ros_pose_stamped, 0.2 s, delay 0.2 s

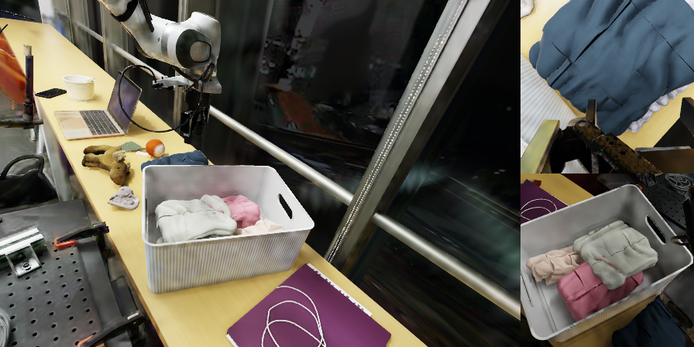R 643 299 186, -2 -1 -100, 77 64 -2, 78. Camera 292 -411 548, 60 63 -49, 78 -58 21
pose: {position: {x: 0.6432, y: 0.2987, z: 0.1861}, orientation: {x: -0.423, y: -0.906, z: 0.008, w: 0.005}}
gripper: {position: 0.0781}

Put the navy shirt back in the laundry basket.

pose: {position: {x: 0.6216, y: 0.2887, z: 0.1240}, orientation: {x: -0.436, y: -0.900, z: 0.003, w: 0.000}}
gripper: {position: 0.0798}
